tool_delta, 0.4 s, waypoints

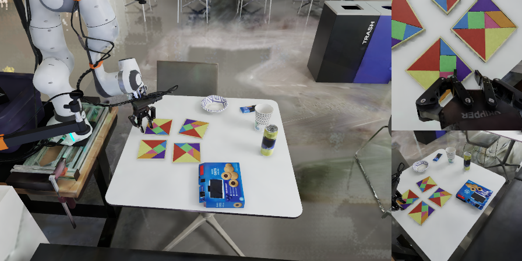R -242 896 1059, 18 96 -22, -76 0 -65, 48. Camera 920, 0 65 76, 100 0 0

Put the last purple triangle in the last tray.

R515495469500499506499
